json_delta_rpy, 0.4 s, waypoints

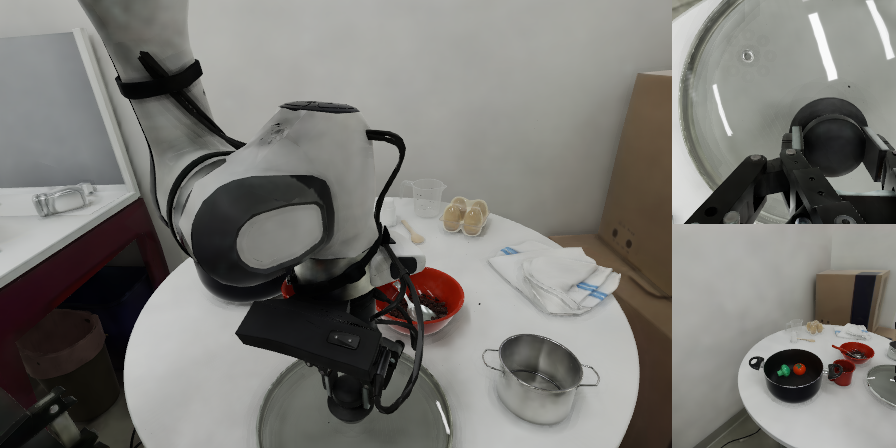R 409 -180 66, -2 -2 -100, -9 100 -2, 45. Camera 141 -357 456, 75 49 -44, 51 -86 -8

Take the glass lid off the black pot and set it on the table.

{"arm": {"position": {"x": 3.6, "y": -1.2, "z": -11.4}, "rotation": {"roll": 0.7, "pitch": -1.1, "yaw": 0.3}, "grip": 0.05}}
